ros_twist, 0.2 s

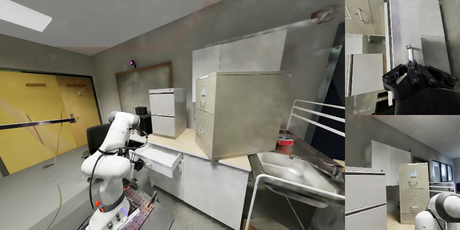R 391 182 -87, 88 -37 -29, -28 8 -96, 13. Camera -172 -558 637, 81 54 -23, 54 -84 -4

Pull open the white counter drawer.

twist: {linear: {x: 0.000, y: 0.000, z: 0.000}, angular: {x: -0.02, y: 0.00, z: 0.00}}
gripper: {position: 0.000}
